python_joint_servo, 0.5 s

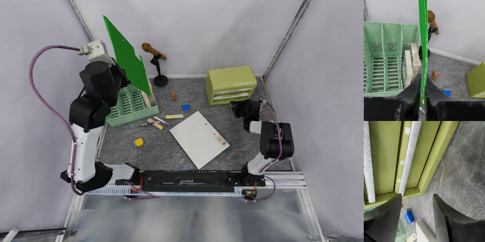R joints -6 96 37 33 -10 70, 436 -281 86, 90 10 -43, -38 -30 -87, 43. L joints -26 74 120 -56 -33 -18, 300 253 512, 98 13 -15, 16 -96 22, 3. Camera -165 7 948, 49 3 -87, 1 -100 -3
right.servo_j([-0.100, 1.672, 0.651, 0.569, -0.182, 1.218])
right.gripper.move(0.043)
left.servo_j([-0.452, 1.297, 2.087, -0.970, -0.575, -0.321])
left.gripper.move(0.003)

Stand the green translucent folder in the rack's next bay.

right.servo_j([-0.139, 1.951, 0.649, 1.013, -0.267, 1.484])
right.gripper.move(0.050)
left.servo_j([-0.491, 1.496, 2.292, -1.027, -0.862, -0.175])
left.gripper.move(0.000)
